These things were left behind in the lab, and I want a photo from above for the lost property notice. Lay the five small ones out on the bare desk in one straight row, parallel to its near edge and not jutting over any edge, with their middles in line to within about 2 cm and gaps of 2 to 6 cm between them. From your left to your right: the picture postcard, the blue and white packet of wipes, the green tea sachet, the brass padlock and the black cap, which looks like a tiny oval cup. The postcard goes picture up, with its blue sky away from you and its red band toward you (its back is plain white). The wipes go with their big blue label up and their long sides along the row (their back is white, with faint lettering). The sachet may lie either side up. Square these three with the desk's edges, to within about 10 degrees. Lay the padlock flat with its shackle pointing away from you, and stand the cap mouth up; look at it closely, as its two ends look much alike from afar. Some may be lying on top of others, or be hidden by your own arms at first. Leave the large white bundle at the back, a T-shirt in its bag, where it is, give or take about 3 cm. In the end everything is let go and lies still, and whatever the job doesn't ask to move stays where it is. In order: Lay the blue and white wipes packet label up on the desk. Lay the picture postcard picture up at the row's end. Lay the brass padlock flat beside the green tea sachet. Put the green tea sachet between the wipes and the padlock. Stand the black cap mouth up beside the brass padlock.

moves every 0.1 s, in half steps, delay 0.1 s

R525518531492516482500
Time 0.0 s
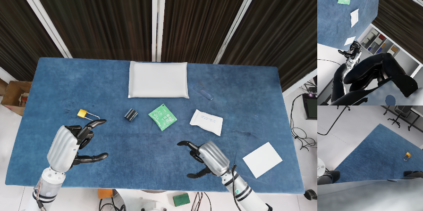C567 R527678277409540488470459586104e614622223 L465637286593529524508423564103e388613224

R548534559483532466500
R557534569477538464500
R552532567477538465500
R547532567479538466500
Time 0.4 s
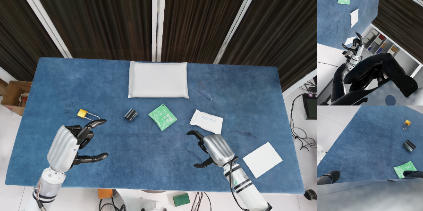C567 R539686289422562502482475595104e615619224 L465637286593529524508423564103e388613224

R544530570479538466500
R543532572479538464495
R542530574482536463495
R544534575483536461500
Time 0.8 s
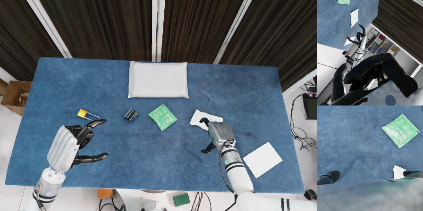C567 R551695303444583509505493600103e606618237 L465637286593529524508423564103e388613224

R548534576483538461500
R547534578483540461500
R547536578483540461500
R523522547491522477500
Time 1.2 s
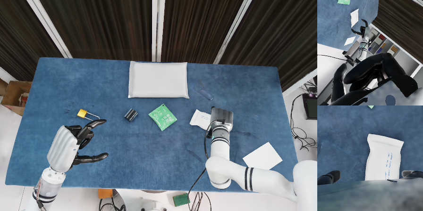C567 R563703318474596508531501595101e588619252 L465637286593529524508423564103e388613224

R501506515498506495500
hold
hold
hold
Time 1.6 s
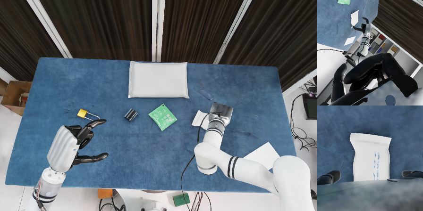C567 R565705322480598506537502593101e579620255 L465637286593529524508423564103e388613224

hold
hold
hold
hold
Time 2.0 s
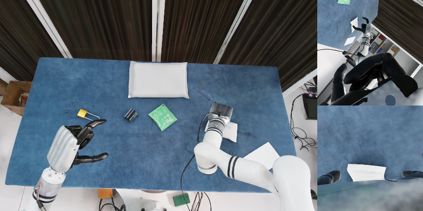C567 R564704322480598506537501593101e579620255 L465637286593529524508423564103e388613224

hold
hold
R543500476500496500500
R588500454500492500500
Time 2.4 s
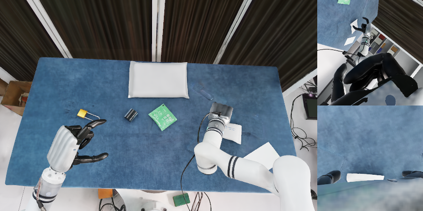C567 R565704321480598506536501593101e580620254 L465637286593529524508423564103e388613224

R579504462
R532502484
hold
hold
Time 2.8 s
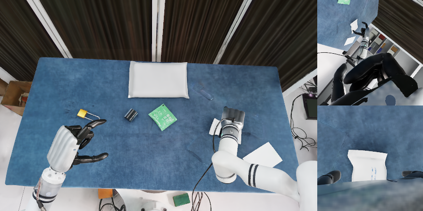C567 R575704316480598506534501594101e591618251 L465637286593529524508423564103e388613224

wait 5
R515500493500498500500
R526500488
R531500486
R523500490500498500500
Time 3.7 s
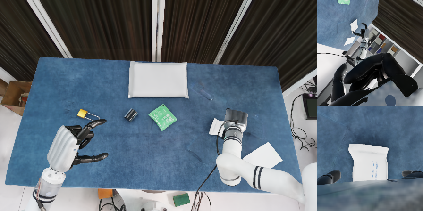C567 R579704315480598506533501594101e594617249 L465637286593529524508423564103e388613224

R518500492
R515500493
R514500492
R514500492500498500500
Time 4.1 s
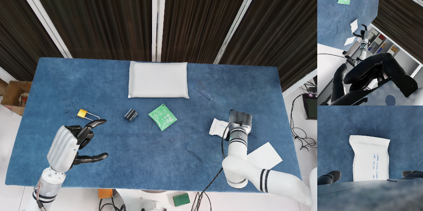C567 R582704313480598505532501595101e597616247 L465637286593529524508423564103e388613224

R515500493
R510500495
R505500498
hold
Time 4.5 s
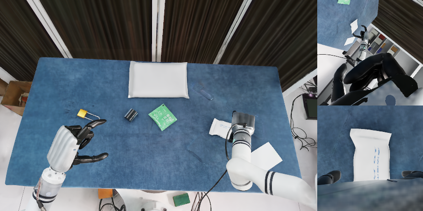C567 R585704312480598505532501595101e599616246 L465637286593529524508423564103e388613224

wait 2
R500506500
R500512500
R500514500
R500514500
